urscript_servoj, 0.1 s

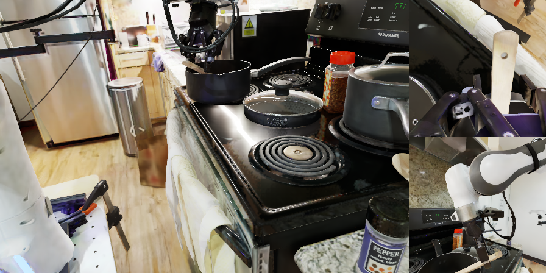R joints 17 8 10 -107 -7 94 0, 457 194 180, -29 -25 -92, -50 86 -7, 49. Camera 161 -477 333, 36 82 -44, 90 -44 -7
servoj([0.2908, 0.1454, 0.1706, -1.8669, -0.1169, 1.6428, -0.0010])
rq_move(112)

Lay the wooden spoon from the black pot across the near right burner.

servoj([0.2869, 0.1106, 0.1695, -1.9150, -0.1130, 1.6827, -0.0034])
rq_move(232)
